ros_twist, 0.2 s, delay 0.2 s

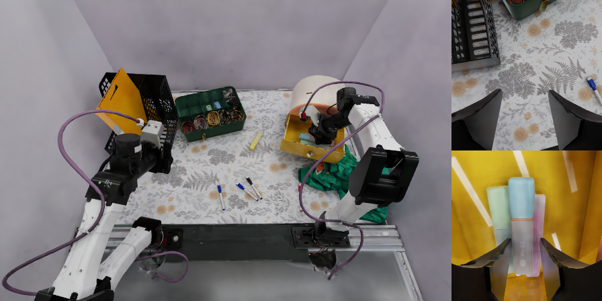R 353 -329 135, 25 35 -90, 93 -35 13, 35. L 228 250 221, 78 -21 -59, -26 -97 0, 57. Camera -129 24 849, 52 2 -86, 0 -100 -2

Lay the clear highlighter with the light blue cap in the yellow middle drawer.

right_twist: {linear: {x: -0.001, y: 0.000, z: -0.003}, angular: {x: 0.00, y: 0.00, z: 0.00}}
right_gripper: {position: 0.037}
left_twist: {linear: {x: 0.000, y: 0.000, z: 0.000}, angular: {x: 0.00, y: 0.00, z: 0.00}}
left_gripper: {position: 0.057}
